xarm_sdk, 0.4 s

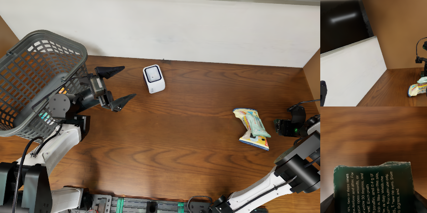R 366 -571 52, 50 0 -86, -1 -100 -1, 59. L 337 92 366, 39 -89 22, -85 -44 -28, 92. Camera 1 -30 847, 48 2 -88, 7 -100 1
right.set_servo_cartesian([366.4, -570.9, 52.0, -179.4, -30.1, -1.0])
right.set_gripper_position(508)
left.set_servo_cartesian([337.3, 92.1, 366.2, -50.9, -69.1, 166.2])
left.set_gripper_position(793)

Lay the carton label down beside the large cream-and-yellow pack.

right.set_servo_cartesian([369.8, -564.6, 26.2, -179.3, -29.2, 0.0])
right.set_gripper_position(415)
left.set_servo_cartesian([337.4, 92.1, 366.1, -50.9, -69.2, 166.2])
left.set_gripper_position(798)
